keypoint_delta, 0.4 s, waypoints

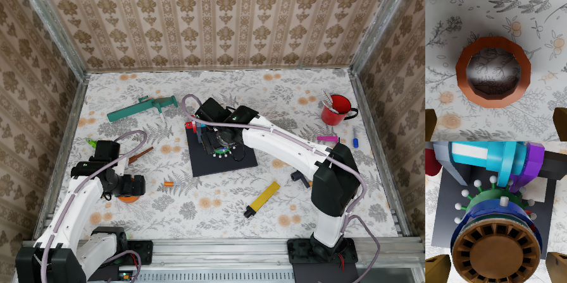R 14 805 469, -8 90 42, 94 -7 33, 76. L -302 886 338, -1 98 20, 100 0 7, 93. Camera 965, -2 87 50, 100 2 0

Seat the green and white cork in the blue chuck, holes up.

R539462486507505491498505490 L501508503500497517491494513
